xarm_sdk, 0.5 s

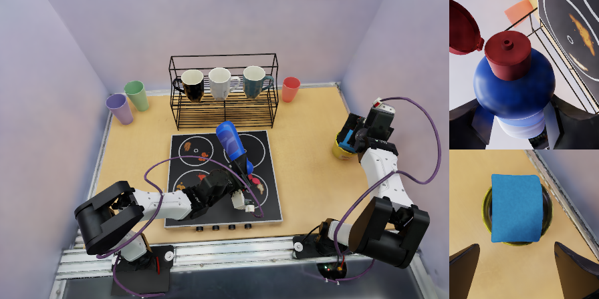R 316 -462 163, 66 -43 -62, -55 -84 0, 84. L 270 -42 147, 62 -71 -34, 12 51 -85, 52. Camera -129 27 879, 52 -2 -85, -7 -100 -2
right.set_servo_cartesian([316.3, -461.7, 162.8, 179.9, -51.8, -33.2])
right.set_gripper_position(846)
left.set_servo_cartesian([269.6, -41.6, 146.9, -111.9, 23.5, -148.0])
left.set_gripper_position(525)

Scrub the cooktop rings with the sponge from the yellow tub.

right.set_servo_cartesian([316.3, -461.7, 162.8, 179.9, -51.9, -33.2])
left.set_servo_cartesian([269.6, -20.9, 169.5, -102.4, 13.7, -138.3])
left.set_gripper_position(128)
